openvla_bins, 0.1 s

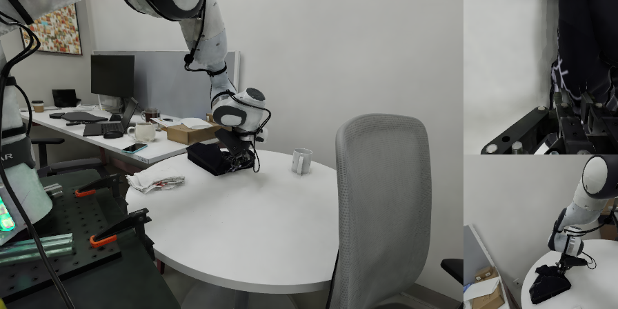R 19 32 999, -19 68 71, -57 -66 49, 11. Camera 399, 6 -94 -33

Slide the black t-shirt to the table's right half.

133 132 117 126 129 126 0
